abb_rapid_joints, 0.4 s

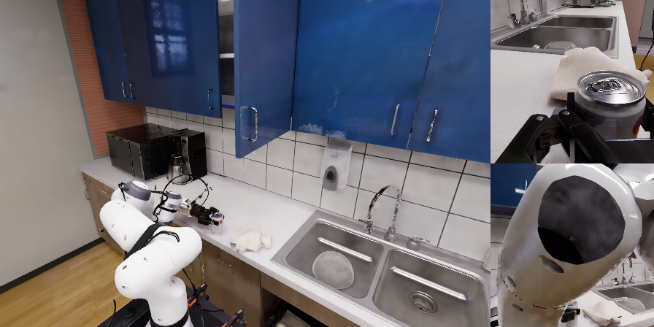R joints -93 -79 125 -80 -10 93 -61, 521 253 77, 23 -96 -16, -97 -24 1, 58. Camera -327 -530 856, 75 55 -37, 59 -81 0
MoveAbsJ [-92.6,-79.2,124.8,-80.1,-9.8,93.1,-60.9], vmax, fine, tool0;
g_MoveTo 58.4;

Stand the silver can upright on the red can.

MoveAbsJ [-86.9,-71.7,119.0,-87.1,-13.6,93.3,-66.1], vmax, fine, tool0;
g_MoveTo 18.6;
